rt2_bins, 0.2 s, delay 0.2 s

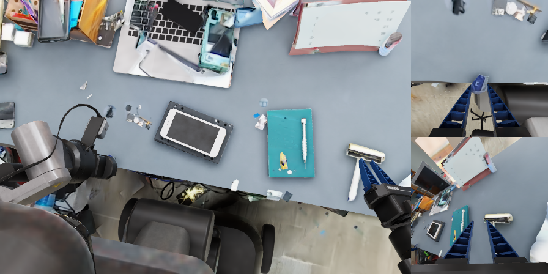R 253 -416 89, 73 38 -56, 4 -85 -53, 29. L 141 199 18, 0 0 -100, 1 -100 0, 34. Camera 183 -169 863, 9 15 -98, 17 -98 -13

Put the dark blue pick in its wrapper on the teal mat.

0 128 128 128 128 128 128 180 140 114 138 126 117 104 176
